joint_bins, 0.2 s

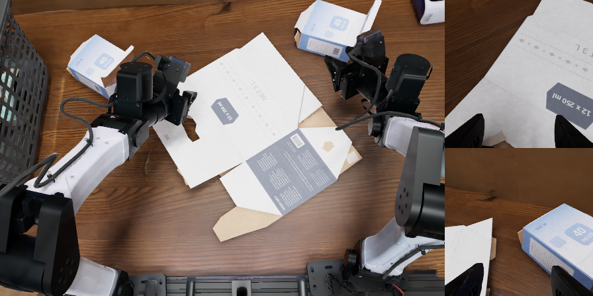R joints -16 102 43 36 -39 -10, 457 -270 138, 87 41 -29, 40 -91 -10, 50. L joints -17 96 55 -1 12 11, 419 83 120, 63 -42 -66, -55 -83 0, 50. Camera 9 -30 870, 33 4 -94, -7 -99 -7

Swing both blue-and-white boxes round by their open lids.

132 123 118 136 148 133 125 146 117 109 146 139 133 126
